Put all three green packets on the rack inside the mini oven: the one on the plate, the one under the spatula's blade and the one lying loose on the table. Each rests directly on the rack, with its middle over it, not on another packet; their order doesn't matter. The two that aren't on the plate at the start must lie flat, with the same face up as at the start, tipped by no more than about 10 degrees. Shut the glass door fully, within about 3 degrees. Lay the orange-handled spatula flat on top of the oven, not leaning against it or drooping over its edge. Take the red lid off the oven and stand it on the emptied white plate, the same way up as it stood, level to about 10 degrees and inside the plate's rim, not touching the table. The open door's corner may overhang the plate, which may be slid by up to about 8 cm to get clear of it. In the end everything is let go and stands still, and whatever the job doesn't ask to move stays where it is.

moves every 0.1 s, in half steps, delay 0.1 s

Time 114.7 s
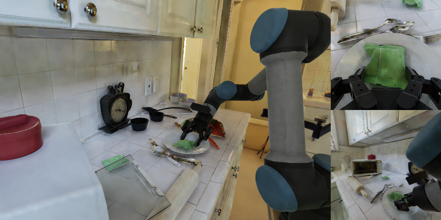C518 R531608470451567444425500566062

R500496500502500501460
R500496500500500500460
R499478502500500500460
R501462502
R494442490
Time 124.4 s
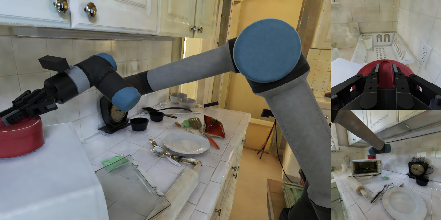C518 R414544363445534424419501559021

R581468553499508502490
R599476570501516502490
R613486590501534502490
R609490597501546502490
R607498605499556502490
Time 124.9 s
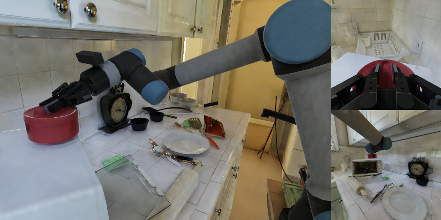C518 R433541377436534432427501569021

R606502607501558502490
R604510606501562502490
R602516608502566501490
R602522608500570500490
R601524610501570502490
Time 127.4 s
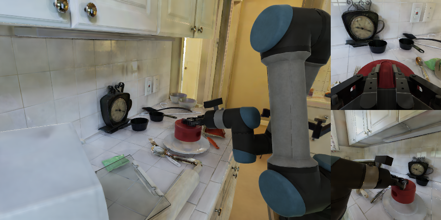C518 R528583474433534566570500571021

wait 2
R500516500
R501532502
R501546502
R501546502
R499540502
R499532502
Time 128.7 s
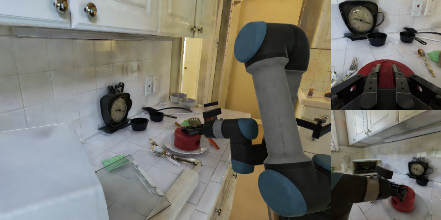C518 R528593474433534566570500571021

R499498502500502500529
R499498502500502500529
R500496500500500500521
R500478500500500500510
R500462500
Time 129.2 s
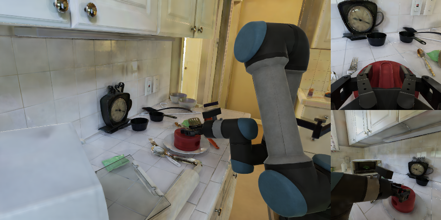C518 R528593474434534566571500571050

R514446504497504497500
R528442505491508494500
R564458515481518485500
R590480520471526476500
R607508526461534469500
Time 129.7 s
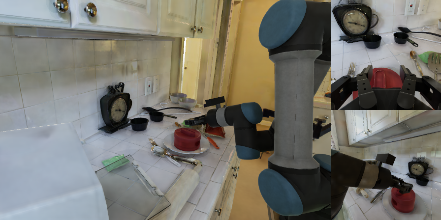C518 R535584476440544567575501566051

R604516528455538467500
R587532529452538471500
R575538528451538475500
R556540523456534478500
R549534519461530481500
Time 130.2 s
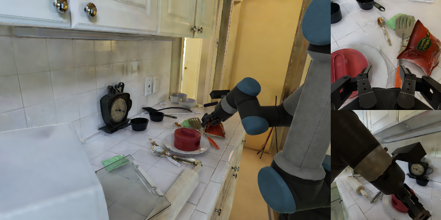C518 R555590482472577557591502542051

R532522513474522487500
R525518509480516490500
R511510505491508495500
R506506502495502497500
R500504500
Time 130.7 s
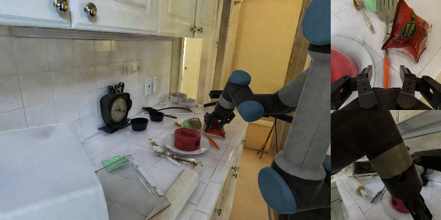C518 R561594484486588546596500529051

R500504500
hold
hold
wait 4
R500518508492500498479
R497536518486502496479
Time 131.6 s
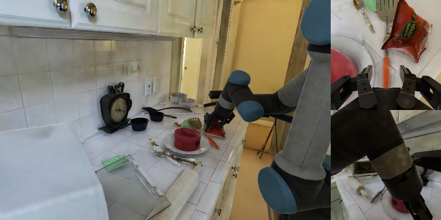C518 R561595485487588545596500529051

R495554526481502495479
R495558528479502494494
R496554522485500496500
R498546514492500498500
R500536506
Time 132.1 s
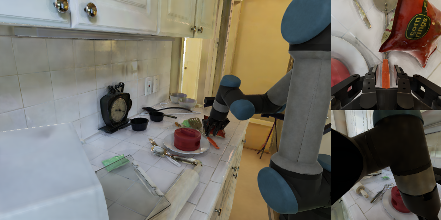C518 R560606490490594533596500528029

R501532504
R501520502
R502510501
R502502499
hold
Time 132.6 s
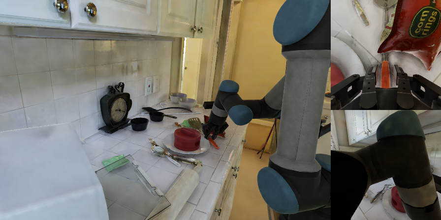C518 R560611491490594533596500528029

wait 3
R498500499500500500471
R498500499500500500471
R498500499500500500471
R498500499500500500486
R498498499502496501487
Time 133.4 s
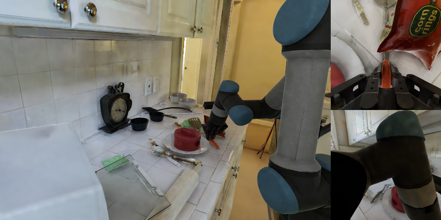C518 R560611490490594533596500528014

R498496499502494501487
R496492499504490501490
R494488498504488501490
R494486500506488502490
R494486500506488502490
R496488501504494501490
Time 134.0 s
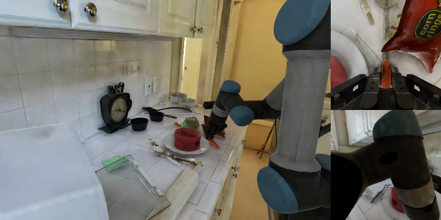C518 R559610490487593534593500536014

R498490501
R499492502
R499492502
R499492502
R499492502
R499494502
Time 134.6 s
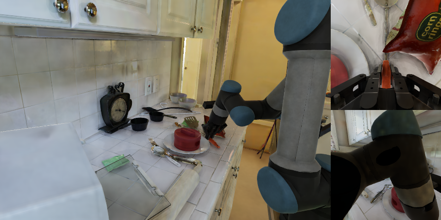C518 R559609490486593535593500537014

R500496500
hold
hold
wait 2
R500498500500492500490
R498496499500484500490
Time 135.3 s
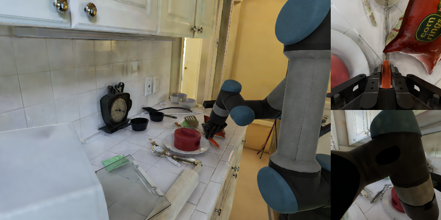C518 R559609490486593535593500538014

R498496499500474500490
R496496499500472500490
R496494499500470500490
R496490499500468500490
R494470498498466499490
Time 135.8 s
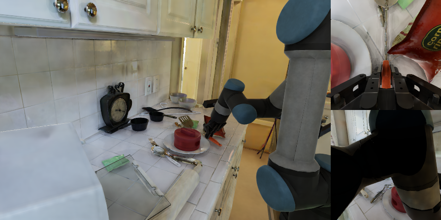C518 R558608490480593532583499555014

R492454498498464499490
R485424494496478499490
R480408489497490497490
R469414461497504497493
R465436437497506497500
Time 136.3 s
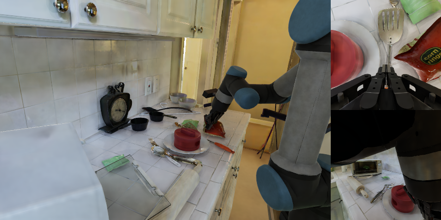C518 R555594488475593526572500569001

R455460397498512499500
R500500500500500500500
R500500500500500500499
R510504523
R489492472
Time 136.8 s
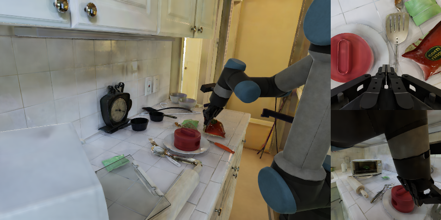C518 R551587482477594526574500567001

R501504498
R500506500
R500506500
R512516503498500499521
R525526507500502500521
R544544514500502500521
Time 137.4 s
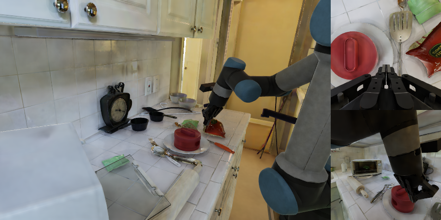C518 R551588480477594526575500567007

R555556519499504502509
R553564518
R545566516
R522564512
R508562508
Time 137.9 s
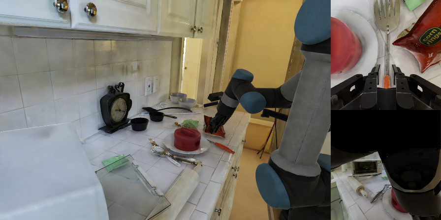C518 R562599484477593527576500565022

R497554503
R500548500
R501540498
R501534498
R499522498
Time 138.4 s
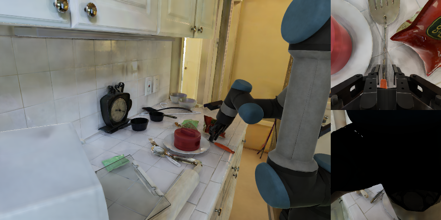C518 R562609485477593527576500565022

R499512498
R501506498
R501506498
R501506498
R499506498
R501504498
hold
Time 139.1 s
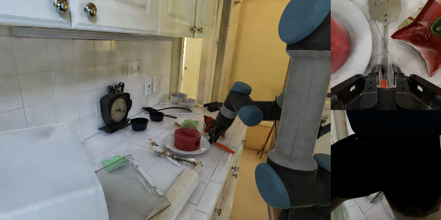C518 R562611485477594526576500565022

hold
hold
hold
R498500499500500500478
R496500501500500500478
R496500501500500500478
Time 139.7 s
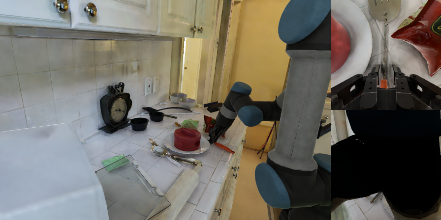C518 R562611485477594526576501565014

R497494497500502500493
R496476499502502501495
R499456498500500500495
R495426497502500501495
R491404494
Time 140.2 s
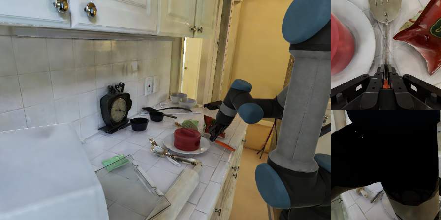C518 R561607484477594526576501565005

R472400472
R456412455
R430420428
R419418414
R410416404
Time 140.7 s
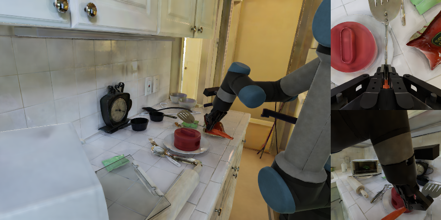C518 R552589474477594526576501565005

R410418404
R408424403
R406430401
R404436396
R404440396
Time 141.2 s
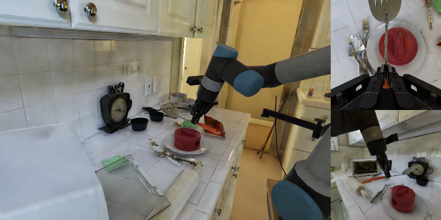C518 R531574452477594526576501565005

R402448393500502500495
R402456393
R400462393
R400466393
R398468392
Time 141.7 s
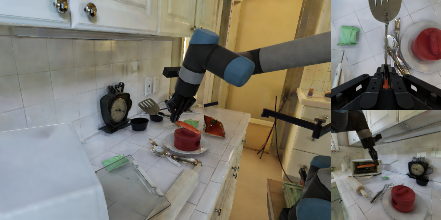C518 R509565428477594526577501564005

R399470390
R399470390500502500495
R401472391
R401474391
R401478391
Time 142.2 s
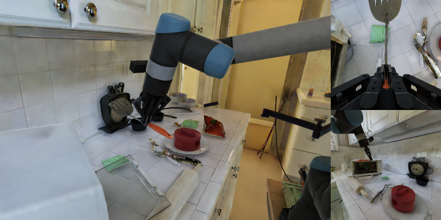C518 R486558403477594526577501564005

R401480389
R401482389
R402484387
R404484387
R415488399
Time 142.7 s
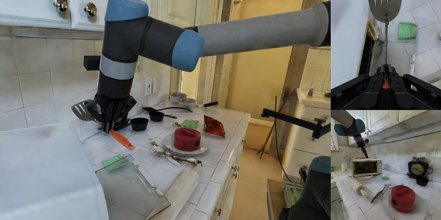C518 R464555378477594526577501563005

R426490412
R449494441
R464496457
R484498481
R492498490
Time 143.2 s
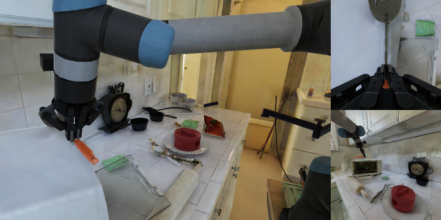C518 R451553362477594526577501564005

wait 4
R490508491
R481516485
R475526479
R475530479
R483528485
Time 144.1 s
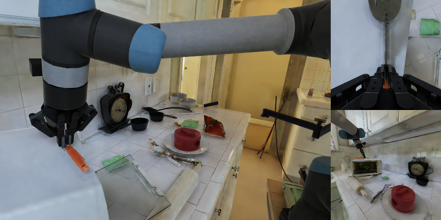C518 R447556359478594526577501563005

R491524494
R498512499
R498508499
hold
hold
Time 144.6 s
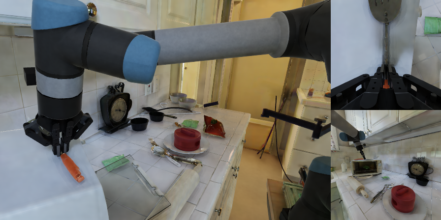C518 R446560357477594526577501563005

R500502500500502500540
R500500500500502500540
R500482500500500500540
R501462498500500500540
R515450506500500500540
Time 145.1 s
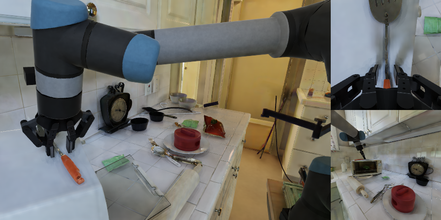C518 R446559357478594527578501563035

R527448514500500500540
R564460540502500501532
R590470559501502502519
R603490596503506503507
R591500615505508505500
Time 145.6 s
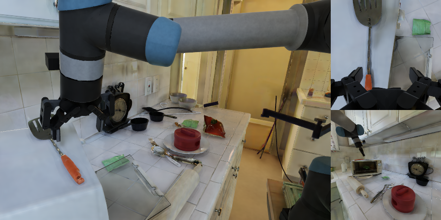C518 R457552365479594528578499563085

R579516633507510506500
R572520635507510506500
R567524638507512504500
R567524638509512505500
R567524638509512506500
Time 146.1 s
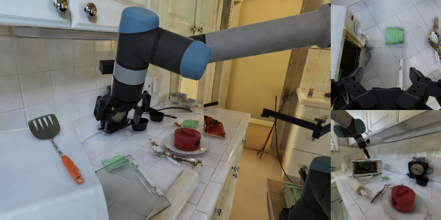C518 R473559394479592534583498556085

R567524638509512506500
R567524638509512506500
R567526636509512505500
R569526636509512505500
R567526636507512504500
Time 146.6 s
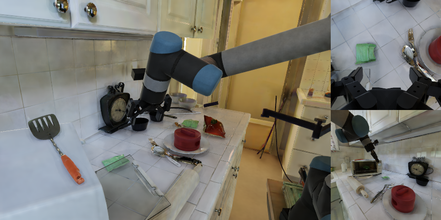C518 R488567425480589542587497548085

R567526636509512506500
R565526635509512506500
R567526636509512506500
R565528635507512504500
R565532635507512504500
